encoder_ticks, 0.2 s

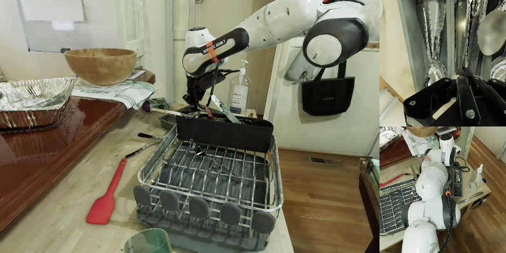R joints -8 66 -20 -53 12 125 -4, 766 -286 62, 6 -17 -98, 31 94 -14, 3. Camera 384 611 454, 37 -82 -45, -91 -42 3
1960,2801,1817,1441,2182,3465,2004,3

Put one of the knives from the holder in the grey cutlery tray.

1961,2795,1819,1432,2183,3465,2001,0
